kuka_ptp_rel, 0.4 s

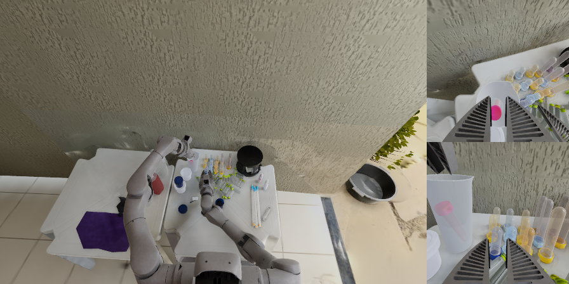R joints -27 6 -51 -61 28 -6 -42, 698 99 66, 93 7 -35, 8 -100 1, 31. L joints -37 34 85 -55 -88 62 2, 752 199 196, 46 -17 -87, -35 -94 0, 26. Camera -72 -3 1317, 64 4 -76, 4 -100 -2

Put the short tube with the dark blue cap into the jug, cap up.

R: PTP_REL {A1 4.70, A2 4.57, A3 0.80, A4 13.80, A5 0.33, A6 6.27, A7 3.83}
R: GRIP(32.5)
L: PTP_REL {A1 2.31, A2 11.34, A3 -6.28, A4 -10.93, A5 -9.91, A6 -0.92, A7 3.29}
L: GRIP(26.7)
